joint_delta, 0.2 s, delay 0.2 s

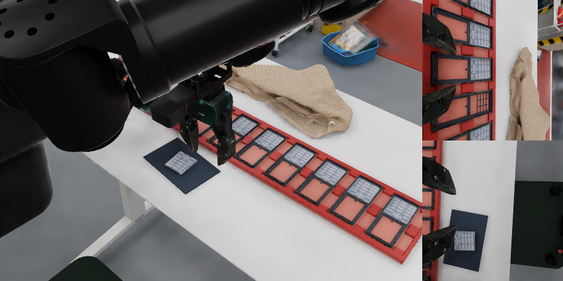R joints -111 -25 137 -113 9 -8 47, 346 -79 76, 1 0 -100, -6 100 0, 59. L joints -29 45 -66 -111 79 13 63, 463 134 15, 71 1 -71, 2 -100 0, 62. Camera -182 -559 763, 55 49 -67, 67 -75 0

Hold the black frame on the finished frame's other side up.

R500500500500500500500501 L490511509467523515523505
